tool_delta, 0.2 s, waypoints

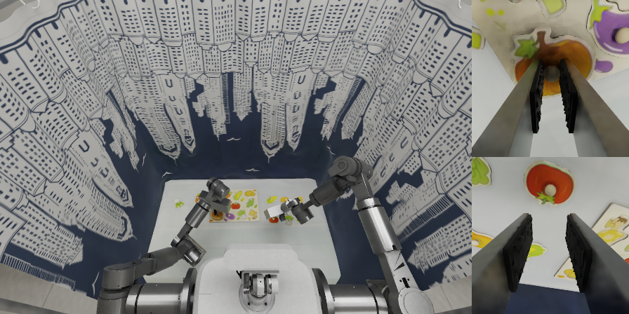R 207 1198 603, -11 94 32, -94 0 -34, 26. L -121 1234 621, 0 100 0, 93 0 -37, 12. Camera 1277, -1 76 65, 100 1 0

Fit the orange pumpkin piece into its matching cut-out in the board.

R502497502500500500501 L499500508501499499495
